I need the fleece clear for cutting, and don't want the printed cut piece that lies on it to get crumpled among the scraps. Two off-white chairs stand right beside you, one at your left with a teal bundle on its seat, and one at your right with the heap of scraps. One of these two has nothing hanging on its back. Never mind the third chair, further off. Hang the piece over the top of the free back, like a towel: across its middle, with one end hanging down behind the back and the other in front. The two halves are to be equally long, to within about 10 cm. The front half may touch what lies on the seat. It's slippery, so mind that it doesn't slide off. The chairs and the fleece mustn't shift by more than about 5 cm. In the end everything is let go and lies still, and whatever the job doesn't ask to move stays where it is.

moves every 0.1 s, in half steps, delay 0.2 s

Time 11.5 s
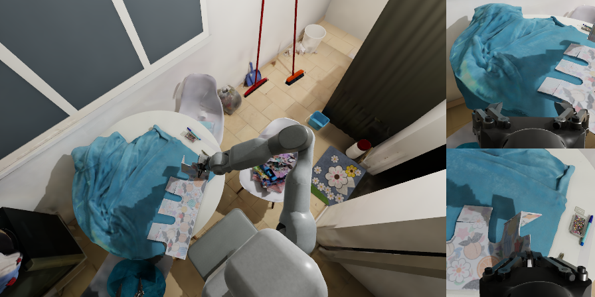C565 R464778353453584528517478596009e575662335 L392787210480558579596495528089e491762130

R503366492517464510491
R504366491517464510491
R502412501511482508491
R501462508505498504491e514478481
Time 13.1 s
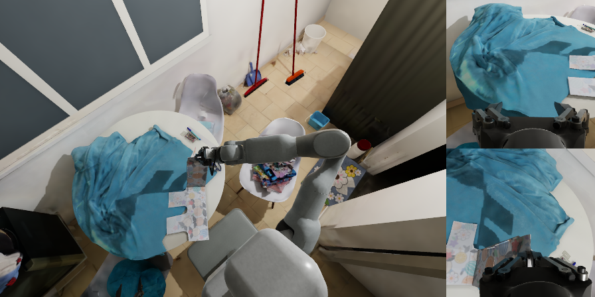C565 R464749350440577522491467594009e592649324 L392787210480558579596495528089e491762130

R503452492512490501491
R506404485524478500491
R506372485531476508491e551448433
R509370487532478511491e558454426
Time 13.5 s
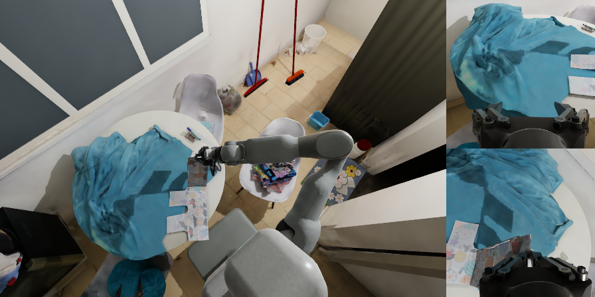C565 R465741348439576523484460590009e596647320 L392787210480558579596495528089e491762130

R516374492531478515491
R514372495529478521491
R520374500529482521491e583520449
R520372502530484519491e575520448
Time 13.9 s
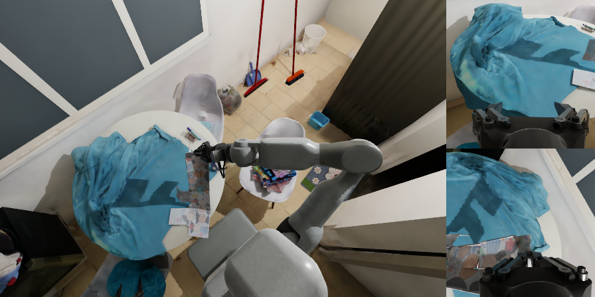C565 R466719346430566527475442577009e606642310 L392787210480558579596495528089e491762130

R525372510534486515491
R527374517536488511491
R532376528537494510491
R536378536537500510491
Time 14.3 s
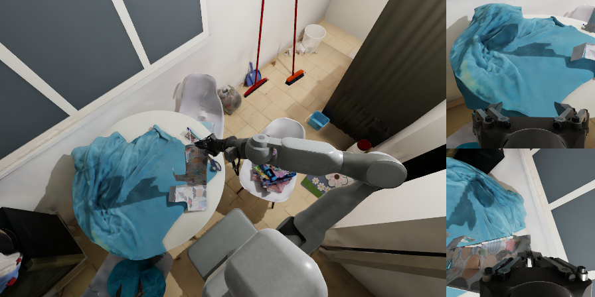C565 R471696347420552531474424559009e620646300 L392787210480558579596495528089e491762130

R546388545529510508491
R554396551521516505492
R567408561510522503491
R575416567504526501491
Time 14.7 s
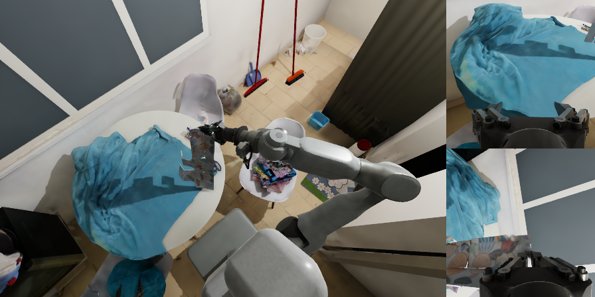C565 R479674354419540543478412541009e628648293 L392787210480558579596495528089e491762130

R570438560502524501491e507482456
R560456550500518500491
R557470548497516500492
R540474536499512502492
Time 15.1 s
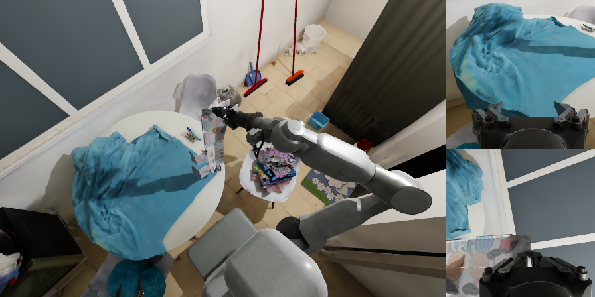C565 R493660367427539557485411542009e631646285 L392787210480558579596495528089e491762130

R540480536499512502492
R548484542498514499492
R559480552497516500492
R543484536497512500492
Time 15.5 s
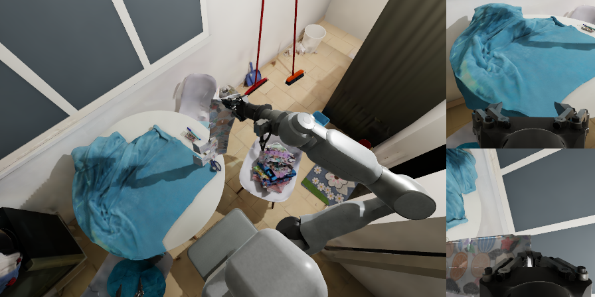C565 R502656374432540562489411545009e631646281 L392787210480558579596495528089e491762130

R544488539497512500492
R550492543498512499492
R560490553497514500492
R542492538497510500492
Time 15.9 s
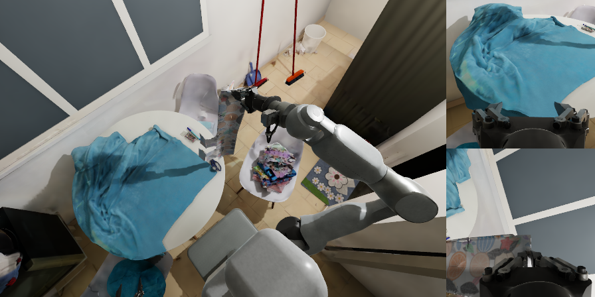C565 R511653382438541567493412547009e632645280 L392787210480558579596495528089e491762130

R542492538497510500492
R550496543498512499492
R560496553497514500492
R542498538497510500492
